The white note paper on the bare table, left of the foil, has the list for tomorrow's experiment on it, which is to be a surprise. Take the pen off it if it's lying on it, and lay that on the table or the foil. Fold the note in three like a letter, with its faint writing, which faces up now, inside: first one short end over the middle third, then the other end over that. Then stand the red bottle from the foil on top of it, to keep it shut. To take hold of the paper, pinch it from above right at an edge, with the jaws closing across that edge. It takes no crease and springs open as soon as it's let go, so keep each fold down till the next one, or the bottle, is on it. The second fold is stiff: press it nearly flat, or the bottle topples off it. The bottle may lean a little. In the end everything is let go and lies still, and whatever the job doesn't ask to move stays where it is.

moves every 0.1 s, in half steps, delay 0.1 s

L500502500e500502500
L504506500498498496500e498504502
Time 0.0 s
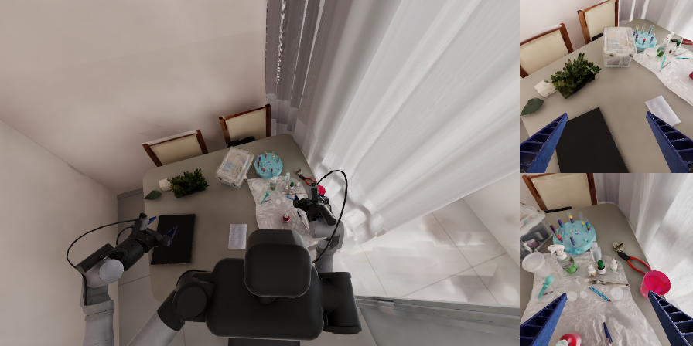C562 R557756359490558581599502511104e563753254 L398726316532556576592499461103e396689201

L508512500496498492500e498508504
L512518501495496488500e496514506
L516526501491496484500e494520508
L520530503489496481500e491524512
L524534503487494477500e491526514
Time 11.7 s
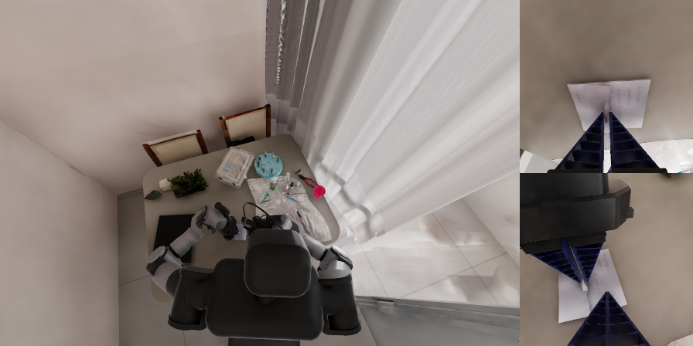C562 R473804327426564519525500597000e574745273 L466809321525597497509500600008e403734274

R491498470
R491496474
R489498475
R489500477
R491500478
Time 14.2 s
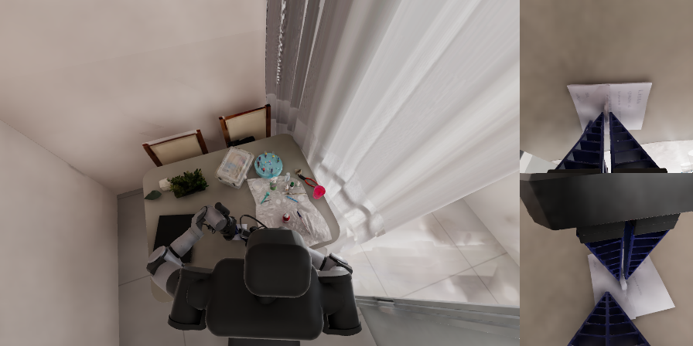C562 R469809315425564519525500597000e574748266 L466809321525597497509500600008e403734274

R502506498
R502506496
R502506496
R504506496
R504506496
R502506496
R502506496
R502506496
R502506496
R502506496
R504506496
R504506496
R502506496 L500500500500502500518
R502506496 L500498500500502500518
R502506496 L498498502502500500514
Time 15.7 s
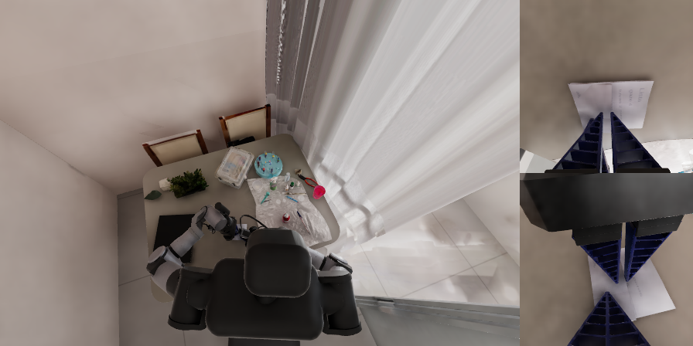C562 R469809315425563519525500597000e574748266 L467809320526596496510501599024e403734274

R502506496 L496496504
R504506496 L492492508
R504506496 L487490515
R502506496 L483492523
R502506496 L481496529500498502500
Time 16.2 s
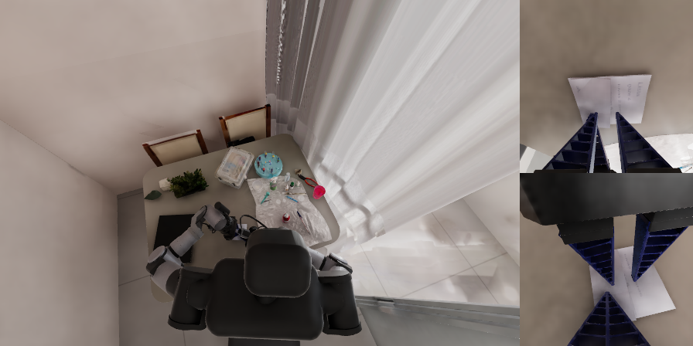C562 R469809315425563519525500597000e574748266 L467807322527596497510500599025e403734275

R502506496 L477498531
R504506496 L479498533502496502500
R504506496 L479498533
R502506496 L485498521
R502506496 L485502521
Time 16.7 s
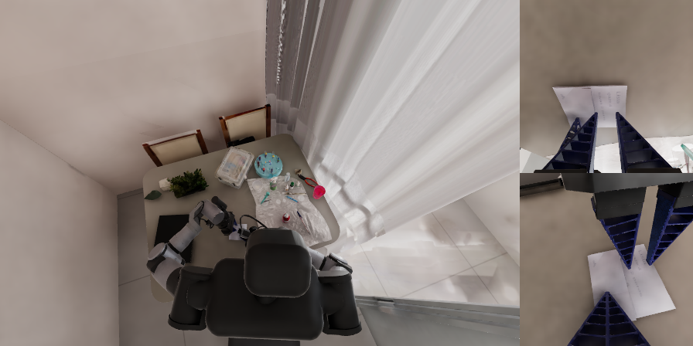C562 R469809315425563519525500597000e574748266 L463807328527596498508500600025e403733278

R502506496 L485506523
R504506496 L485508527500496502500
R504506496 L487506523
R502506496 L489504518
R502506496 L494506510
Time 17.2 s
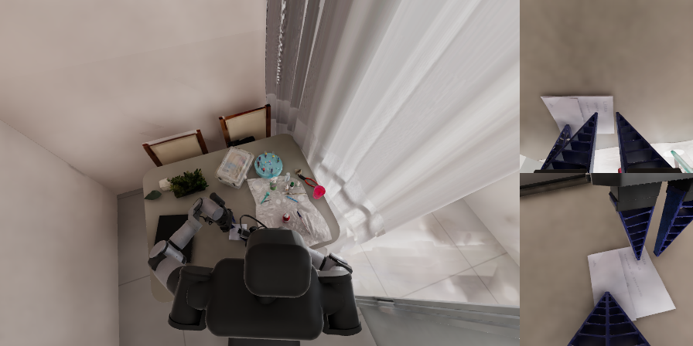C562 R469809315425563519525500597000e574748266 L460808332526597497507501600025e404732280

R502506496 L498510506
R504506496 L496508504502500500475
R504506496 L494506504502500502474
R502506496 L494504504500500502487
R502506496 L494502504500500502492
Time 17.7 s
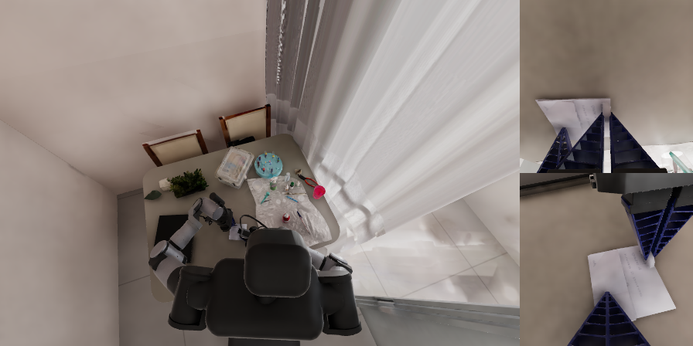C562 R469809315425563519525500597000e574748266 L461810333527596498507500600008e405733280

R502506496 L494500504502500502492
R502506496 L494500504502500502492
R504506496 L494494504
R504506496 L494486504
R502506496 L496476502
